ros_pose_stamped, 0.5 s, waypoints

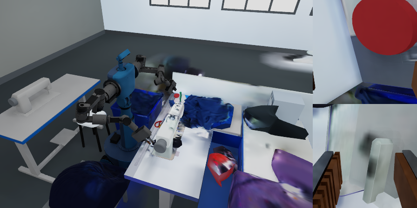R 429 -391 73, 65 14 -75, 73 17 66, 24. L 398 392 106, 23 63 -74, -25 -70 -67, 46. Camera 870 -1473 1241, -28 78 -56, 94 34 0
right_pose: {position: {x: 0.4289, y: -0.3914, z: 0.0729}, orientation: {x: 0.583, y: 0.732, z: 0.273, w: 0.223}}
right_gripper: {position: 0.0245}
left_pose: {position: {x: 0.3983, y: 0.3923, z: 0.1063}, orientation: {x: -0.919, y: 0.161, z: -0.065, w: 0.354}}
left_gripper: {position: 0.0463}

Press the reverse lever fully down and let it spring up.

right_pose: {position: {x: 0.4420, y: -0.3896, z: 0.0570}, orientation: {x: 0.560, y: 0.723, z: 0.316, w: 0.253}}
right_gripper: {position: 0.0223}
left_pose: {position: {x: 0.3984, y: 0.3921, z: 0.1062}, orientation: {x: -0.919, y: 0.162, z: -0.065, w: 0.354}}
left_gripper: {position: 0.0471}
